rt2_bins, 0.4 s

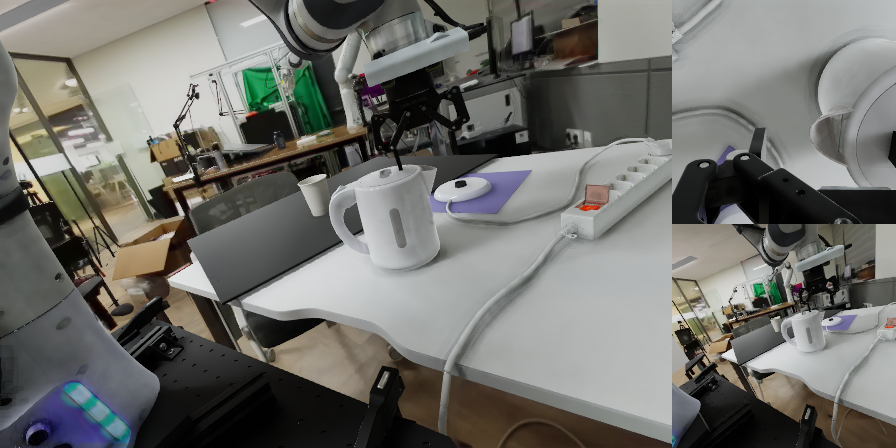R 524 -186 163, 1 -6 -100, -48 88 -6, 89. Camera 1 -415 307, 70 63 -34, 56 -78 -29

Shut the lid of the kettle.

0 128 129 128 128 128 128 1
